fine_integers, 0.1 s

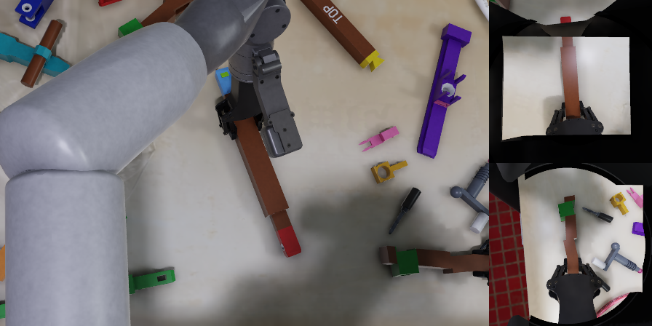R 241 -337 20, 3 50 -86, 100 -6 0, 25. L 439 46 20, -31 -13 -94, -38 93 0, 34. Camera 178 198 848, 24 -18 -96, 1 -98 18
24083,-33668,1958,-19873,-18727,-5369,2550,43898,4608,1977,5371,-27495,978,3397

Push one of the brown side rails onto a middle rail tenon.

23942,-33306,3507,-19875,-18699,-5342,1380,43881,4593,1980,5366,-27495,973,2196
